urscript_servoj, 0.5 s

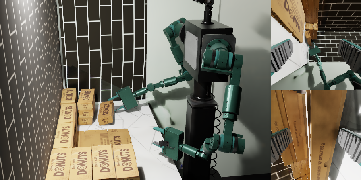R joints -118 91 110 -99 24 8 74, 455 -420 66, 91 -5 -42, -42 2 -91, 80. L joints 82 56 2 -87 -73 -62 -44, 251 192 129, 65 -76 1, -1 0 100, 80. Camera 523 1712 954, -10 -93 -34, -99 11 0
servoj([-2.0508, 1.5856, 1.9146, -1.7334, 0.4207, 0.1410, 1.2972]) # right
rq_move(0) # right
servoj([1.4380, 0.9798, 0.0342, -1.5212, -1.2729, -1.0834, -0.7673]) # left
rq_move(0) # left

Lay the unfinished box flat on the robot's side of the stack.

servoj([-2.1352, 1.6028, 1.9010, -1.7861, 0.4271, 0.1099, 1.3016]) # right
